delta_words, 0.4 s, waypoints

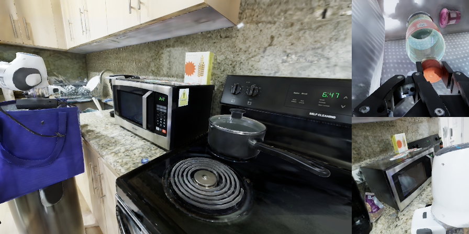R -657 282 680, -17 97 16, -80 -4 -60, 30. Camera 329, 1 29 96, 100 -5 0

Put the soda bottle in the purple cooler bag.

R left 1 down 28 tipaway 2 tipright 1 close 29
